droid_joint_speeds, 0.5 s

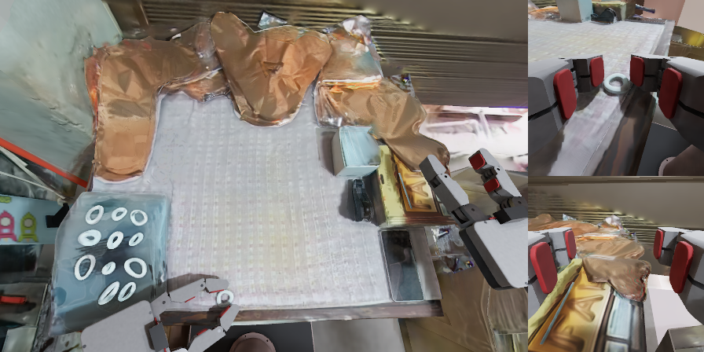R joints -132 45 -96 109 -112 -23 -31, 544 -459 148, 98 11 -19, 11 -99 -3, 106. L joints -52 -68 124 -101 70 -25 -53, 275 49 20, 40 -86 -32, -91 -41 -3, 32. Camera 329 0 623, 36 -6 -93, -4 -100 5

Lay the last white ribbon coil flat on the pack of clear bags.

[0.00, 0.00, 0.00, 0.00, 0.00, 0.00, 0.00, 0.00, 0.01, 0.05, 0.02, -0.07, 0.02, 0.04, -0.06, 0.72]
